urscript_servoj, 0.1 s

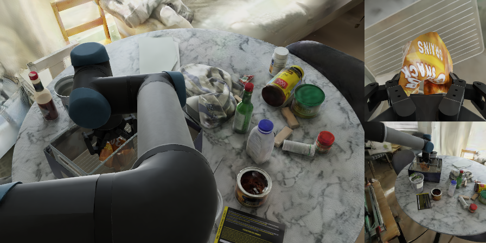R joints -192 -49 74 -105 -93 -21, 700 -23 73, -18 -2 -98, 16 -99 -1, 65. Camera 146 -10 806, 62 -22 -76, -33 -94 0
servoj([-3.3458, -0.8594, 1.2962, -1.8407, -1.6299, -0.3586])
rq_move(61)

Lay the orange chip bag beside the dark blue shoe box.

servoj([-3.3454, -0.8691, 1.2816, -1.8159, -1.6294, -0.3579])
